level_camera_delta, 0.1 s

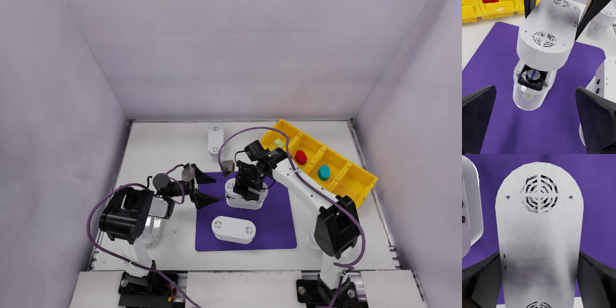R 51 856 401, -48 87 4, 12 2 99, 70. L -74 866 406, 99 -2 15, 14 -20 -97, 86. Camera 989, -1 84 55, 100 1 0

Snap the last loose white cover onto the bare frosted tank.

R495508504501500500460 L500500500500500500501
